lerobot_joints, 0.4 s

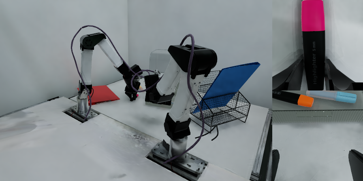R joints 61 75 16 37 45 15, 233 -79 112, 92 29 -28, 30 -95 0, 83. L joints -23 98 44 -7 -23 -35, 324 191 18, 57 14 -81, 24 -97 0, 23. Camera -548 -538 516, 72 58 -37, 63 -78 0
{"right_j1.pos": 60.7, "right_j2.pos": 75.1, "right_j3.pos": 16.1, "right_j4.pos": 37.5, "right_j5.pos": 44.6, "right_j6.pos": 15.3, "right_grip.pos": 93, "left_j1.pos": -22.6, "left_j2.pos": 97.7, "left_j3.pos": 44.0, "left_j4.pos": -6.8, "left_j5.pos": -23.0, "left_j6.pos": -34.9, "left_grip.pos": 26}

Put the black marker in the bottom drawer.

{"right_j1.pos": 60.7, "right_j2.pos": 75.1, "right_j3.pos": 16.1, "right_j4.pos": 37.5, "right_j5.pos": 44.6, "right_j6.pos": 15.3, "right_grip.pos": 93, "left_j1.pos": -28.1, "left_j2.pos": 84.0, "left_j3.pos": 41.5, "left_j4.pos": -14.5, "left_j5.pos": -20.7, "left_j6.pos": -28.6, "left_grip.pos": 9}
